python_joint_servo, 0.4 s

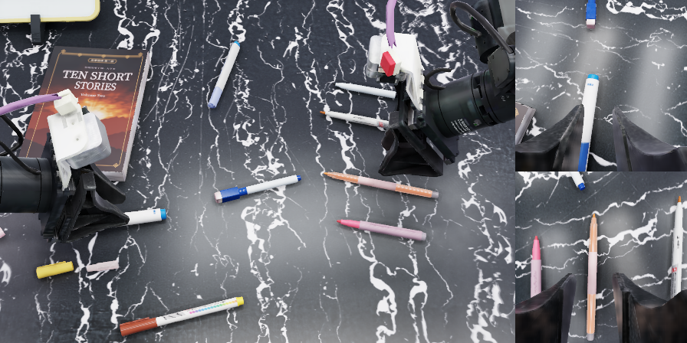R joints 6 94 57 -35 -48 -64, 313 -170 70, 14 75 -65, 98 -19 -1, 31. L joints -8 76 30 -8 55 45, 246 147 67, 24 -86 -45, -96 -28 2, 25. Camera -117 -2 701, 54 -2 -84, -2 -100 1
right.servo_j([0.101, 1.637, 0.992, -0.604, -0.830, -1.113])
right.gripper.move(0.031)
left.servo_j([-0.140, 1.322, 0.530, -0.137, 0.967, 0.793])
left.gripper.move(0.025)

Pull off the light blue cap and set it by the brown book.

right.servo_j([0.152, 1.788, 1.217, -0.784, -0.857, -1.239])
right.gripper.move(0.037)
left.servo_j([-0.344, 1.486, 0.547, 0.386, 0.531, 0.272])
left.gripper.move(0.031)
